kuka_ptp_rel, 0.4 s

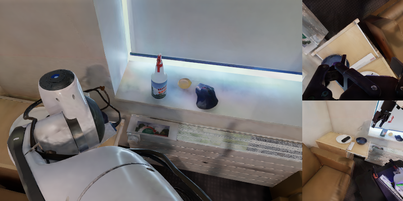R joints 7 -30 -2 -152 6 129 -11, 395 57 338, 10 12 -99, -20 97 10, 85. Camera 9 -3 988, 53 -30 -79, -49 -87 0

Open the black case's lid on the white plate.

PTP_REL {A1 0.25, A2 8.20, A3 1.76, A4 3.77, A5 1.35, A6 4.92, A7 6.79}
